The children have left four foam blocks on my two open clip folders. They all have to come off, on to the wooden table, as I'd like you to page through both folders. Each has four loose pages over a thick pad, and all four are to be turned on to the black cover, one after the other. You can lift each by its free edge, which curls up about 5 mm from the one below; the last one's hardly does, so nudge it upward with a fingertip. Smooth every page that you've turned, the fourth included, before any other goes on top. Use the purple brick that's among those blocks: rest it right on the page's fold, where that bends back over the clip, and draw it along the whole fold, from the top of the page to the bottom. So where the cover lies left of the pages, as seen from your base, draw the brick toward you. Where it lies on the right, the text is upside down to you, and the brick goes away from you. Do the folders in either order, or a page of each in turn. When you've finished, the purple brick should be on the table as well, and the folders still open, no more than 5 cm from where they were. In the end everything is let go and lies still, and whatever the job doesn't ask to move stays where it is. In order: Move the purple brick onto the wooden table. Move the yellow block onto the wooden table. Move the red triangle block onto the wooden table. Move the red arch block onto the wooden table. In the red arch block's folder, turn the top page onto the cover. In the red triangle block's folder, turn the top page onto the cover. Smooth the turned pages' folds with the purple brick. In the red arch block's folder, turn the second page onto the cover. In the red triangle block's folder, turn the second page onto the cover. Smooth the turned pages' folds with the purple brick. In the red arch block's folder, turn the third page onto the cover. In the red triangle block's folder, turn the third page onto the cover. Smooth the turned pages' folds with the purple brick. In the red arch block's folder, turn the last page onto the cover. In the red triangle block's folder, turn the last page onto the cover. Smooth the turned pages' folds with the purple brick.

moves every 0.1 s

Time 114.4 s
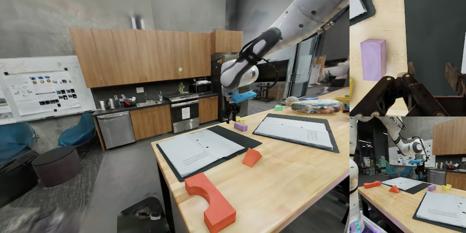C517 R579572423510599504408511463045e613458319

R471491479503502493500
R470491478503502493500
R470490478503502492500
R468491475504502491500
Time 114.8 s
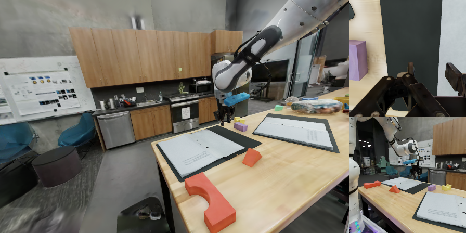C517 R568572417514599507409516463045e611458317

R473490479503502492500
R472490478503502492500
R472490478503502492500
R468490477504503491500
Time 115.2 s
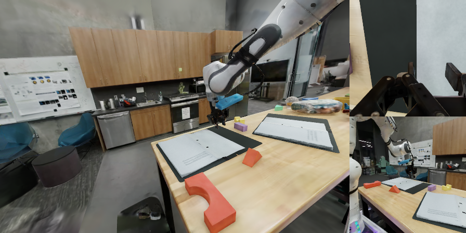C517 R558573409520598509410521462045e608458315

R473490482504503492500
R470490483504502492500
R468490484504502492500
R464490484504502491500
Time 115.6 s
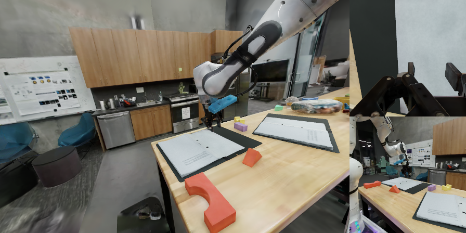C517 R549572402525596511412527462045e606458314

R469492489504503492500
R466493489504503492500
R465494488504503492500
R460494486505502491500
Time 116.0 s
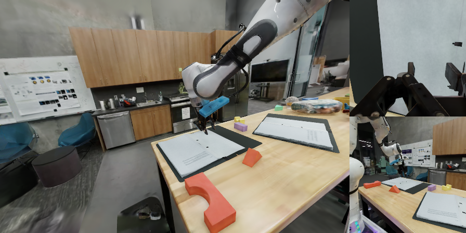C517 R539572395530595513413533462045e602459314

R466494490505502492500
R464493489505503492500
R463493489505503492500
R459493487505503492500
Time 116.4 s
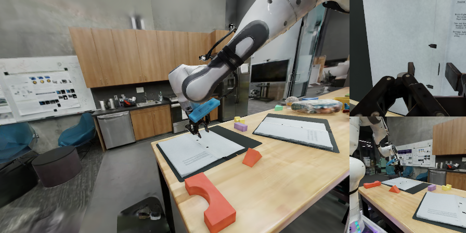C517 R529572389535592516416538462045e596462316

R465493490505503493500
R463493489505503493500
R462493489505503492500
R458493487505503492500
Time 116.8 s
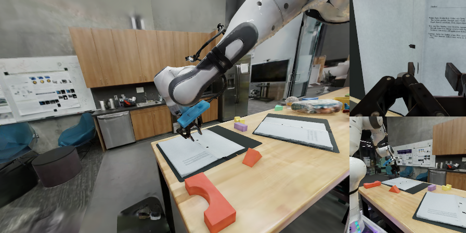C517 R519572383540590518418544462045e590465317

R463493490505503493500
R461494489505503493500
R460494489506503493500
R456493486506503492500
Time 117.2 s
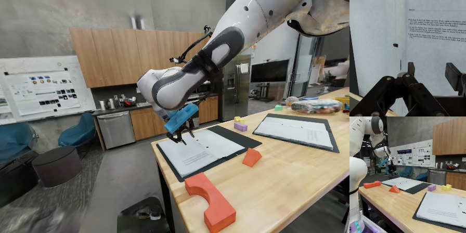C517 R509572377544587520421549462045e582470318

R463494489506503493500
R461494488506503493500
R459494488506503493500
R456494486506503493500
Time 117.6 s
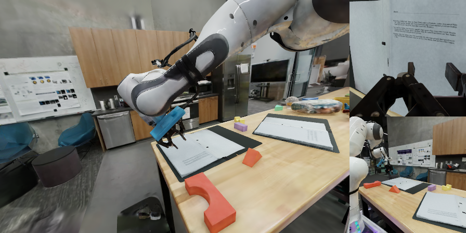C517 R499571370549584523425554462045e573477318

R462494489505503494500
R466507491505504495500
R471517494505504495500
R475522496505504495500
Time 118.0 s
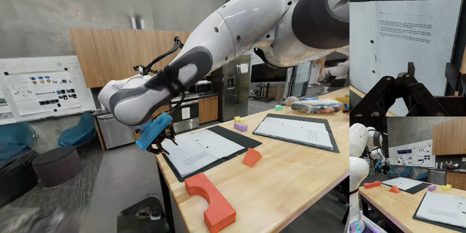C517 R490575365553581525428558462045e564485317

R483523501505504496500
R490520504505504497500
R496515507505504498500
R498509508505504499500
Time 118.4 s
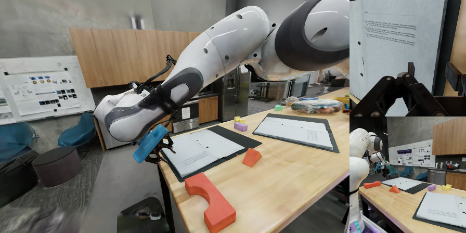C517 R488584364555579525430561463045e560492317

R498505508505504500500
R496503507504504501500
R495502507504503501500
R497501508504503502500
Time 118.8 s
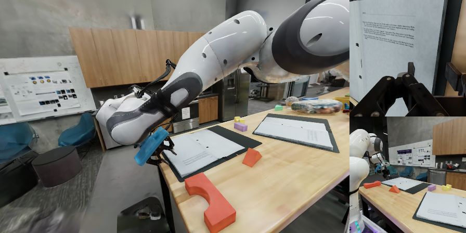C517 R488586364556579525430561463045e559493318

R499500508504503502500
R500499509504503501500
R502498508504503501500
R502498507504503501500
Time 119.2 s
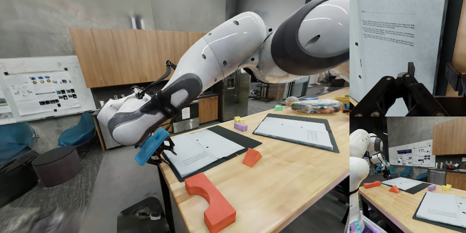C517 R489586365556579525430561464045e559493318

R502497507504503501500
R501497506504503501500
R501496506504502502500
R500496505504502502500
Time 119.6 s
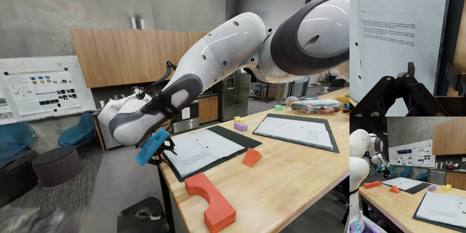C517 R489587366556579525430561464045e559493318

R501496505504502501500
R501494505504503501500
R501494505504503501500
R501494504503502501500
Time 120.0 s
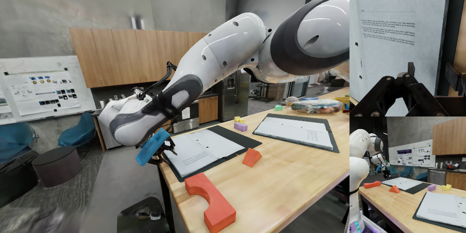C517 R489587367556579526429562466045e559493318

R500495503
R500496501
R500498499
R501499498
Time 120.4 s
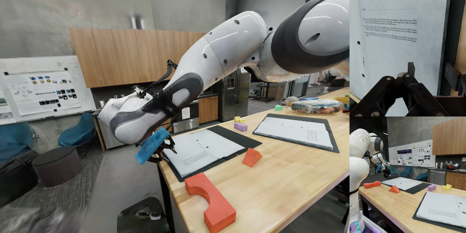C517 R489586367555579526428561467045e560493318

R501500498
hold
hold
hold
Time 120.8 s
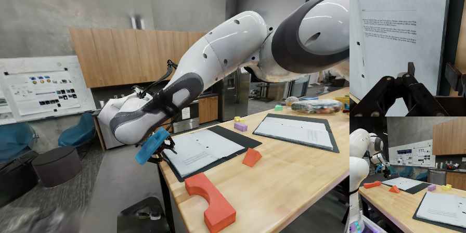C517 R489586367556579526428561467045e560493318

R502499501500500500460
R502498501500500500460
R505494502500500500460
R507491503500500500467
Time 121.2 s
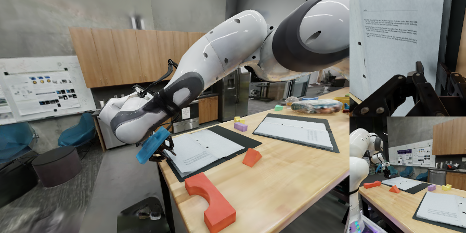C517 R490585367556579526428562467019e560492318

R510488504500500500477
R512487505500500500486
R514468506499500502495
R516452506498499503500
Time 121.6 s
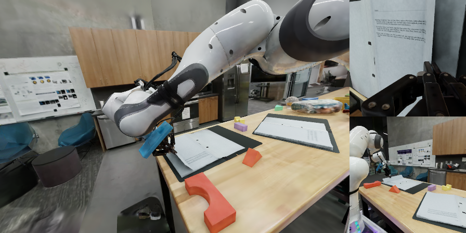C517 R493579369555579526428561469001e564487318

R523440509495499508500
R532434511492498512500
R543438516490498517500
R551446519488498521499
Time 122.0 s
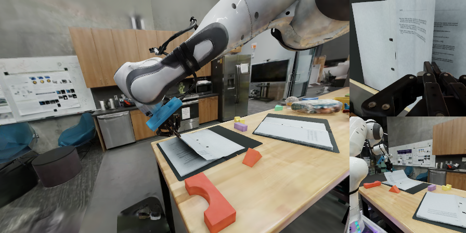C517 R500561374546586522421551467001e577473317

R553460518488498521499
R551472516489497520499
R544481512491497518499
R540489510492497517499
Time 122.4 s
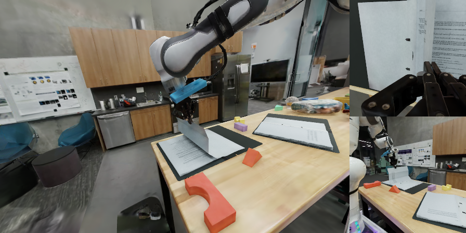C517 R515550381529595513413532463001e596460312

R539492510491497517499
R536493510492497517499
R525494506494497513499
R521496505495497511499
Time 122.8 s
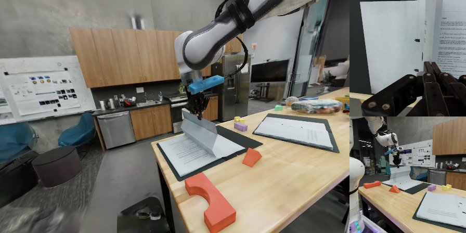C517 R527548385516598508409518462001e606455306

R515498504495497511499
R513499505495497510499
R513499506496497510499
R510498506496497508499
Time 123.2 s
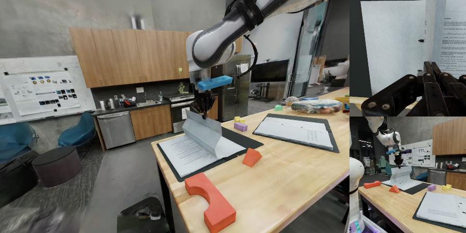C517 R532549387509599504409510461001e610454303

R507497505497497508499
R505496504497497507499
R503496504497497507499
R503496504497497507499
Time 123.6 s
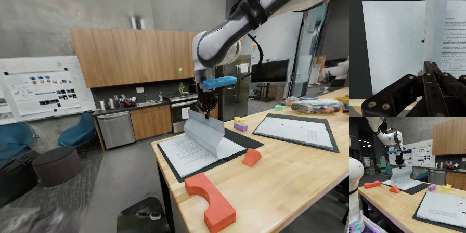C517 R535549388505600502408506460001e612453302

R503497505497497507499
R501497504498498505499
R499496503499498504499
R496496502499498504499
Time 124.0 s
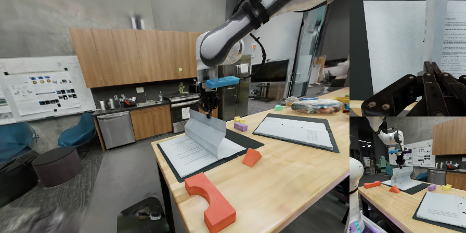C517 R537549388504600501408504460001e613453301

R495496502499497504499
R494496502499497504499
R494496503499497504499
R495496503499498503499
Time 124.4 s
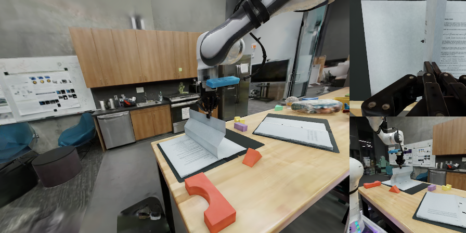C517 R537549388502600500409502460001e613453301

R497497504
R497498504
R497498503
R496499503
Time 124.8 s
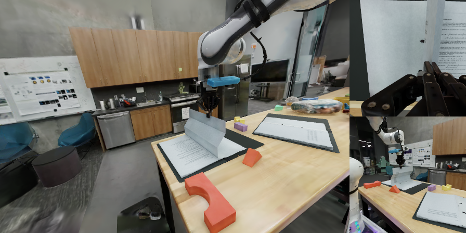C517 R537548388500600500409500459001e614453301

R496499502
R497499502
R497499502
R498499503
